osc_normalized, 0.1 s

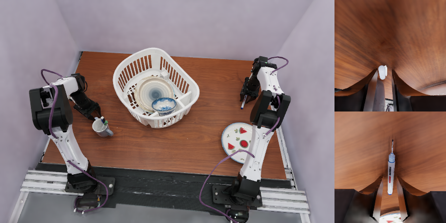R 487 -400 14, 13 -6 -99, -35 -94 1, 28. L 316 360 12, -7 -9 -99, 84 -55 -1, 28. Camera -122 -12 906, 49 2 -87, 7 -100 1

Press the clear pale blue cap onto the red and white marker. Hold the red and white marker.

[0.000, 0.000, 0.000, 0.000, 0.000, 0.000, 0.55, 0.004, -0.003, -0.001, -0.005, -0.002, -0.002, 0.55]
